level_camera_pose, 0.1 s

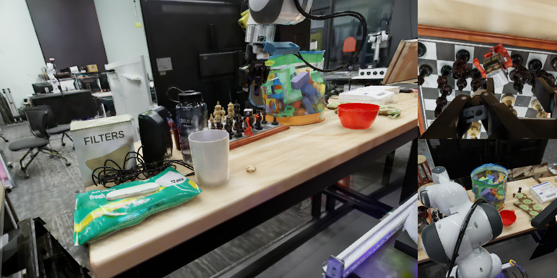R 141 104 768, -13 98 16, -75 0 -66, 52. Camera 277, -3 31 95, 100 9 0
R535526442487598516425500434052

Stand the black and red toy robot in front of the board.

R535529444484598514436500423053
